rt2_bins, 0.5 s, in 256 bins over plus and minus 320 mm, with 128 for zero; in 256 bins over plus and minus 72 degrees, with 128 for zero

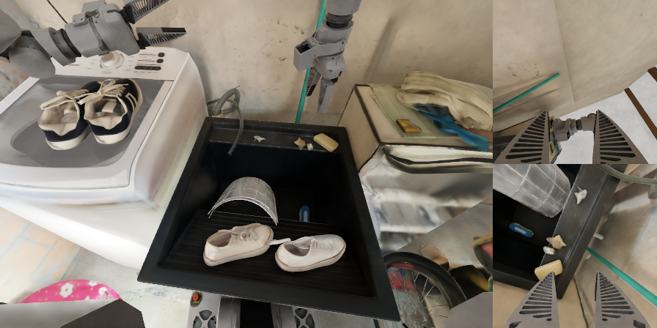R 636 -215 162, 17 -8 -98, 95 28 14, 73. L 654 193 401, 35 -93 12, -35 -1 94, 80. Base. Head 0 51. Camera 46 23 546, 64 -1 -77, -2 -100 -1

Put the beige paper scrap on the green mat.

0 116 135 95 130 139 94 96 128 128 128 128 128 128 82 128 128 128 128 128
